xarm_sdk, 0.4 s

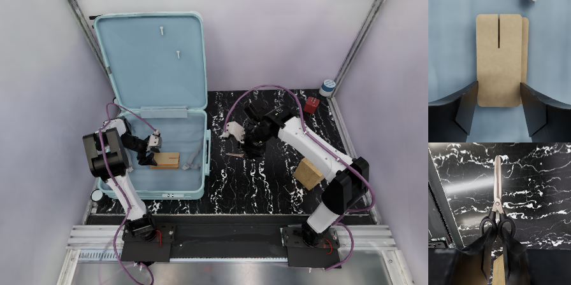R 248 -76 200, 5 42 -90, 99 -12 0, 13. L 317 326 47, 3 -70 -71, -100 -3 -2, 62. Camera -197 10 958, 55 5 -83, 4 -100 -4
right.set_servo_cartesian([248.0, -76.5, 199.8, -179.8, -25.3, 83.2])
right.set_gripper_position(127)
left.set_servo_cartesian([317.3, 325.6, 47.5, -178.7, -44.6, -89.2])
left.set_gripper_position(602)

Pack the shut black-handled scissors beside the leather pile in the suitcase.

right.set_servo_cartesian([247.3, -70.2, 202.6, -179.1, -27.3, 83.4])
right.set_gripper_position(0)
left.set_servo_cartesian([309.6, 324.4, 49.3, -180.5, -45.0, -88.5])
left.set_gripper_position(200)
